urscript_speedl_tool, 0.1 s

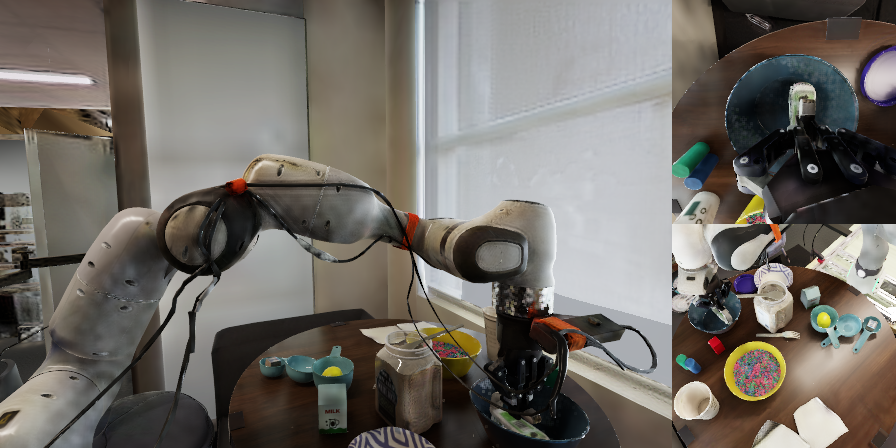R 299 355 525, -1 100 -1, -94 -1 -35, 13. Camera 416, 0 7 100, 100 2 0

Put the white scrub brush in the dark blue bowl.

speedl(in_tool([0.000, 0.000, 0.000, 0.00, 0.00, 0.00]), a=5)
rq_move(149)
